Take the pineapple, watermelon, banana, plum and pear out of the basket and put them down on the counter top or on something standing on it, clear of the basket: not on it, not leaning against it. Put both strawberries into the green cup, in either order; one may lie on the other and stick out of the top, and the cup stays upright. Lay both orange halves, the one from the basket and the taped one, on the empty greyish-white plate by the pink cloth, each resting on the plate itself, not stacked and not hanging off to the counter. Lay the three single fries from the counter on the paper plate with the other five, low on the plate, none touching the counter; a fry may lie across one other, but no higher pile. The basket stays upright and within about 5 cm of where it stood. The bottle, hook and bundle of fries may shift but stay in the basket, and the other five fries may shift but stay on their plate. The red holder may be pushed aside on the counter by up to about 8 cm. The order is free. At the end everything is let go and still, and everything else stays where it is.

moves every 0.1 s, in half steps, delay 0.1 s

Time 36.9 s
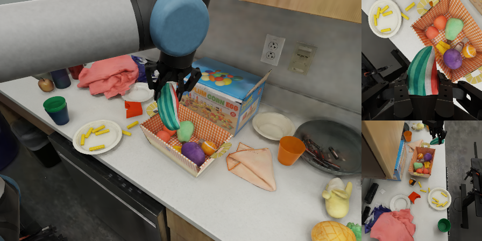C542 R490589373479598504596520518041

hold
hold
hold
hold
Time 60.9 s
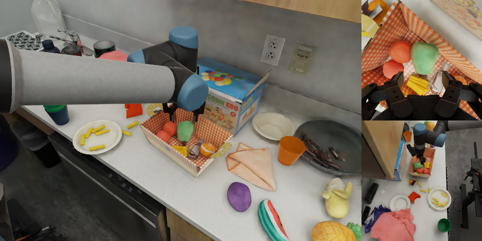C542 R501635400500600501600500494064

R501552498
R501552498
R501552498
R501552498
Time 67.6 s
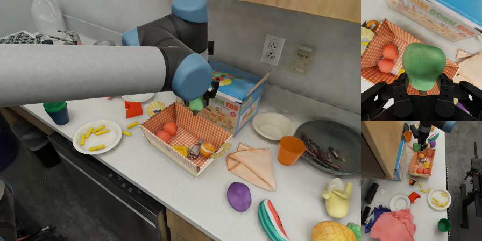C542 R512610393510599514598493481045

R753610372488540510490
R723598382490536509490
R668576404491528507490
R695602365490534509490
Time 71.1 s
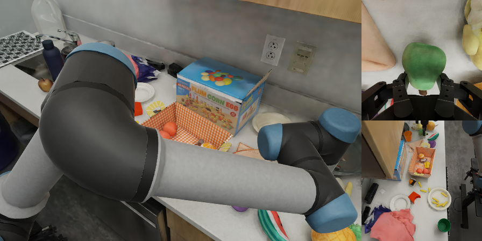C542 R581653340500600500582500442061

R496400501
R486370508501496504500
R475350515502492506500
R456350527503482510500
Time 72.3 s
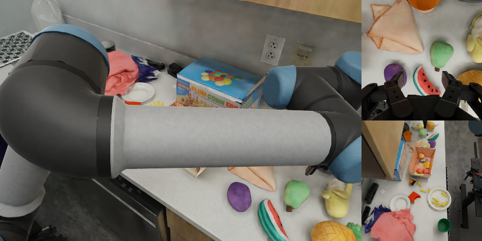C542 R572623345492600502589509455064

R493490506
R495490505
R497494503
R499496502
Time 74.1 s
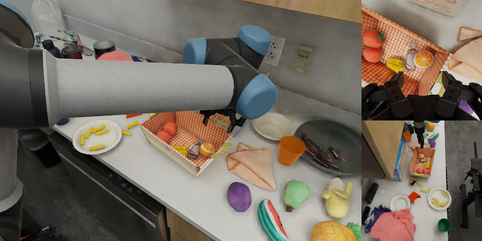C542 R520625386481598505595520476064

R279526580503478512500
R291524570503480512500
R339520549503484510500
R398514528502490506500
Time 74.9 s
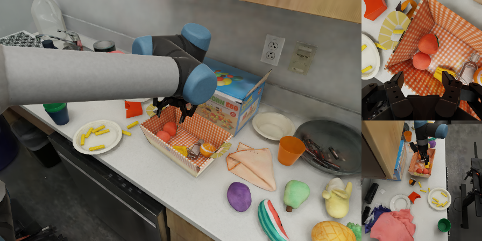C542 R489628397474597504596526487064

R498504501
hold
hold
hold
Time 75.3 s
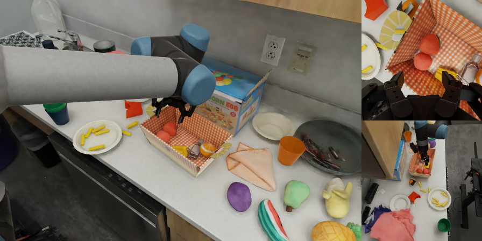C542 R489629397474597504596526487064

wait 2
R498510501
R497522503
R493532504
R491542505
R488546503
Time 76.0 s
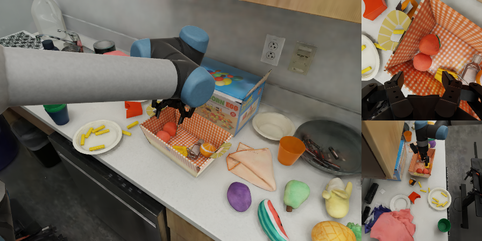C542 R488631397475597504596526487064

R487550504
R486552502
R486552502
R486552502
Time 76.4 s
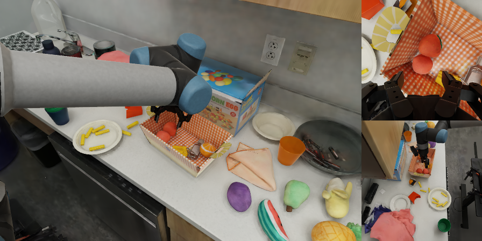C542 R487636398475597504596525487064

R486552502
R486552502
R486552502
R486552502
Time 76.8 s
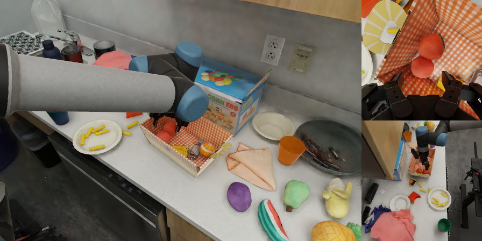C542 R486641398475597504596525487064

R486552502
R486550502
R488546501
R488540503
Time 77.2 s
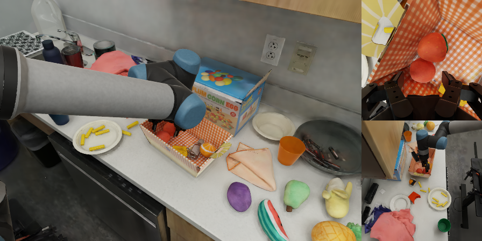C542 R484647398475597504596525487064

R490532503
R492526502
R494520502
R496516499
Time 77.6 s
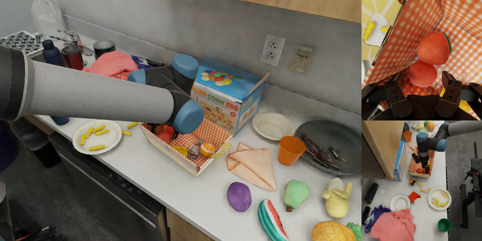C542 R483650398475597504596525487064

R496514499
R496510499498500501460
R498508501498500501460
R498508501498500501460
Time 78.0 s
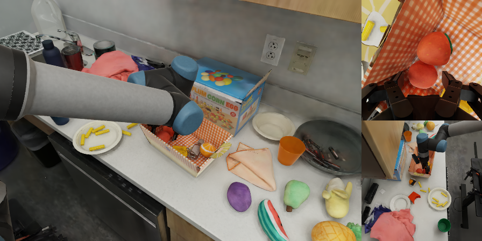C542 R483651398475597504596525487064

R498506501
R498506501498500501460
R500504500500500500462
R500502500500500500462
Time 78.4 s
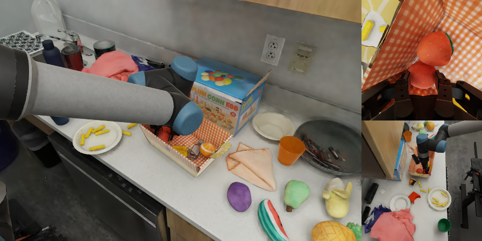C542 R483652398475597504596526486038

R500500500500500500462
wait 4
R500482500
R500464500
R500428500
R500392500
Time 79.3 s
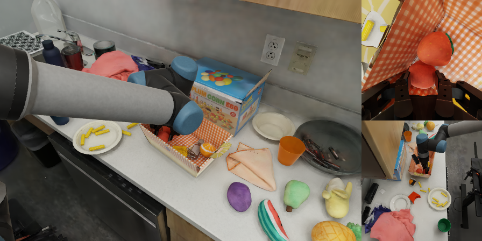C542 R483650398474597503596526486038

R500362500
R500340500
R488338503501496496490
R475340507500490494490
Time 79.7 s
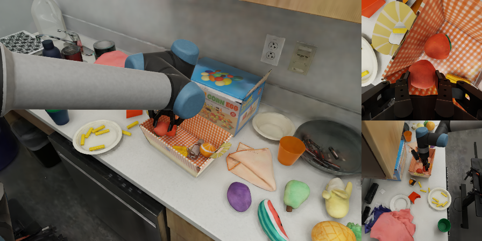C542 R483634398474597503596526486038

R467368509502488491490
R461396511501486489490
R471430508502488491490
R479454506500492494490
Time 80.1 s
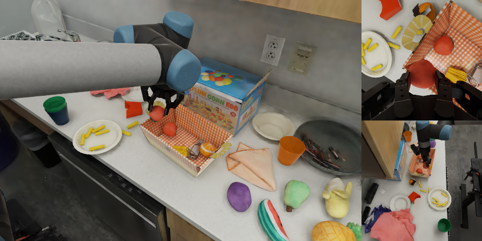C542 R479620400477597502597523491038

R488472501501496496490
R494482500
R498486499
R498490499
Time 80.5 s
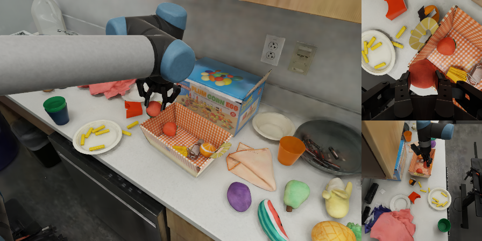C542 R478618400479598502597521493038

R498492501
R500494500
hold
hold
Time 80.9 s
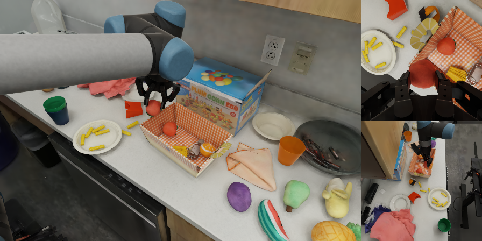C542 R478617400479598502598521493038

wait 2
R490504509
R459508532497496497490
R410512564496490495490
R351518599495484489490
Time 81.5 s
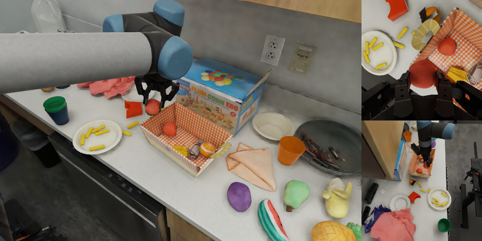C542 R475616402480598502598520494038

R288526627494480485490
R319524604495482489490
R275528610496480487490
R237532606498478484490
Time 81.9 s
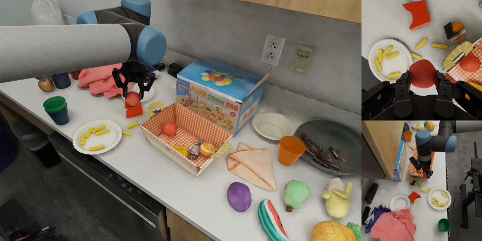C542 R453618416485599498599515501038

R282528583498482486490
R241530578500480485490
R307524551501484489490
R272526545501482487490
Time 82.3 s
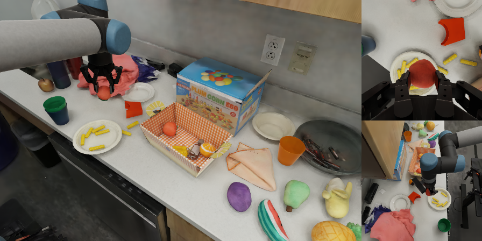C542 R425620426492600497599509509038

R250528534503482487490
R295524524503484489490
R288524513504484491490
R307522501504486491490
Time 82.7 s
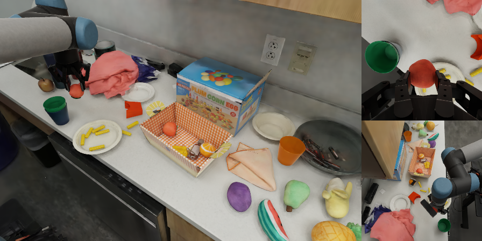C542 R398622430497600498599503516038

R339520497504488493490
R387518496503492495490
R431516496
R464514498
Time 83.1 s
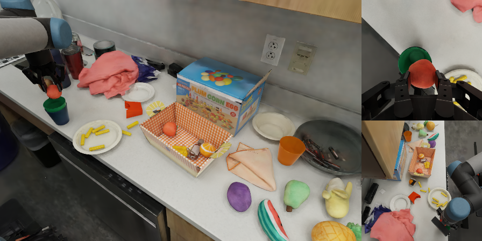C542 R381623430500600500598500520038

R483512498
R491512498
R496510499
R500508500
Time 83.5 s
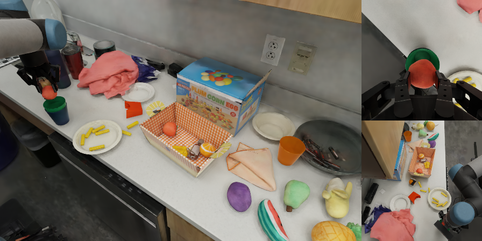C542 R378624430500600500598500521038

R502504499
hold
hold
hold
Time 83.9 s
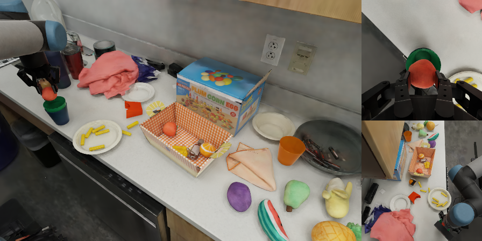C542 R378625430500600500598500521038

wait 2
R501506502
R499516504
R499524504
R499532504
R499536502
R499538502
R498538501
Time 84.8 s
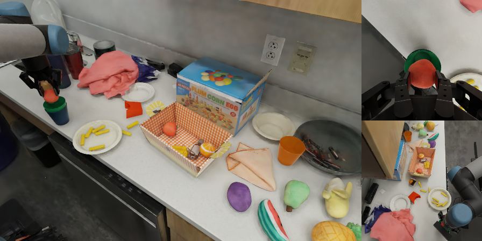C542 R378629430500600500598500521038

R498538501
R498538501
R498536501
R498532501
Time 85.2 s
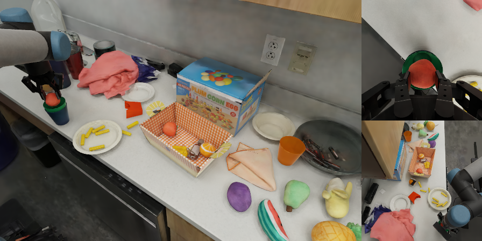C542 R378633430500600500598500521038

R498528501
R498522501
R498518501
R498512501500500500518
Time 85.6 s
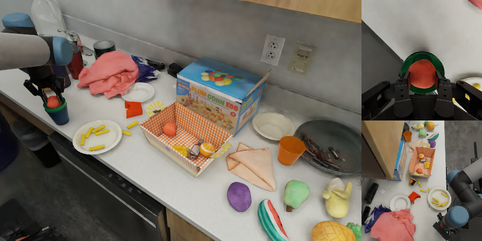C542 R378636430500600500598500521038

R498508501500500500518
R498490501500500500518
R498472501500500500518
R498458501500500500529
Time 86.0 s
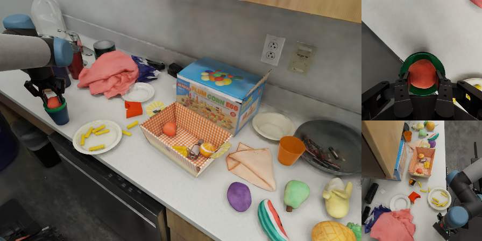C542 R378636430500600500598500521054

R498446501500500500514
R498452501500500500512
R498464501500500500512
R498474501
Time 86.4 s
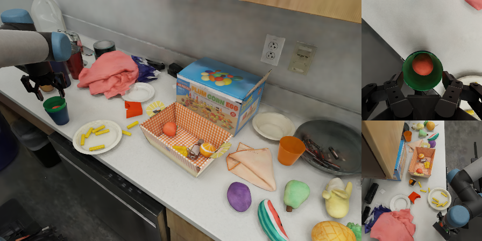C542 R378632430500600499598500521068

R498482501
R498486501
R498488501
R498490501
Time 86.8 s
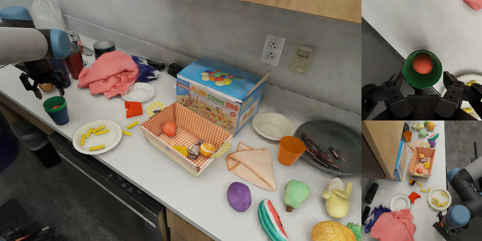C542 R378630431500600499598500521068

R498494501
hold
hold
hold
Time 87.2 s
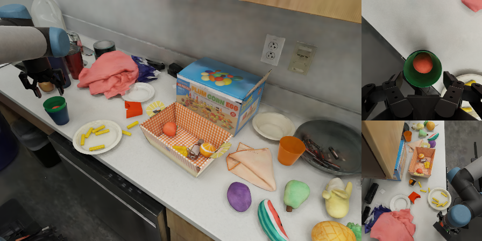C542 R378629431500600500598500521068

hold
R511502501
R539500506502496499500
R582498512502492499500
R637496516504488499500
R691494516505484496500
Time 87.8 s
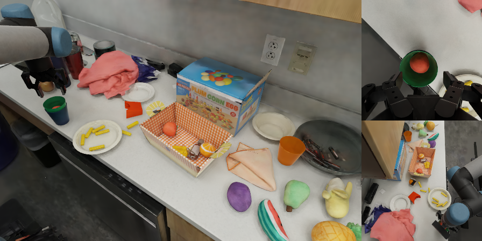C542 R384629432500600500597500523068

R741492508505480495500
R781492495505476495500
R728494491505480495500
R748494475504478493500
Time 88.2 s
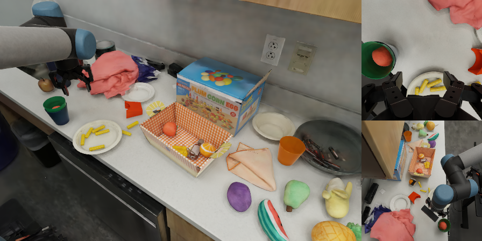C542 R412628433502600502595498531068

R764492456502478493500
R711494460502482493500
R732492440500480494500
R740492423500478492500
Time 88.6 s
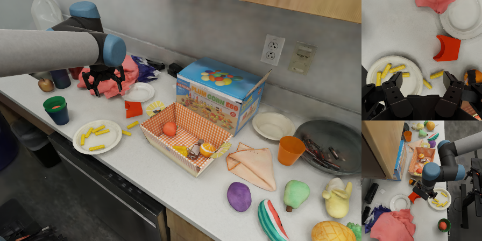C542 R439627429504600504592495539068

R691494435500482494500
R702494419500482492500
R695494409500482492500
R691494402498482492500
